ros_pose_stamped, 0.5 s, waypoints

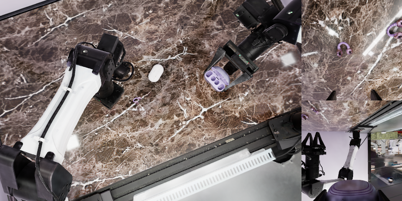R 213 -135 193, -32 89 -34, -94 -33 3, 65. L 299 169 82, -9 12 -99, -83 -55 1, 45. Camera 126 91 766, 17 -7 -98, -37 -93 0
right_pose: {position: {x: 0.2126, y: -0.1346, z: 0.1929}, orientation: {x: -0.663, y: 0.480, z: 0.475, w: 0.324}}
right_gripper: {position: 0.0645}
left_pose: {position: {x: 0.2993, y: 0.1687, z: 0.0825}, orientation: {x: -0.879, y: 0.472, z: 0.068, w: 0.032}}
left_gripper: {position: 0.0446}

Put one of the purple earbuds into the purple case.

right_pose: {position: {x: 0.2136, y: -0.1349, z: 0.1923}, orientation: {x: -0.660, y: 0.477, z: 0.479, w: 0.327}}
right_gripper: {position: 0.0601}
left_pose: {position: {x: 0.3033, y: 0.1843, z: 0.0685}, orientation: {x: -0.875, y: 0.463, z: 0.125, w: 0.063}}
left_gripper: {position: 0.0450}
